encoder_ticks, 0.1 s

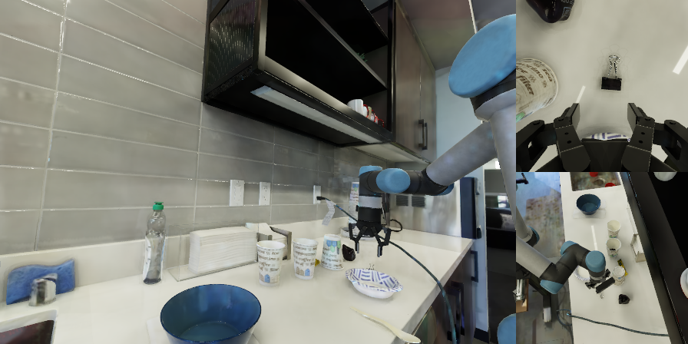R joints -215 -80 108 -118 -89 25, 503 -184 83, 1 2 -100, -87 -50 -2, 56. Camera 104 584 288, 82 -56 8, -57 -82 5
-400,1135,3280,708,1037,2332,56

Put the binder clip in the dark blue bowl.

-415,1150,3266,707,1023,2352,56
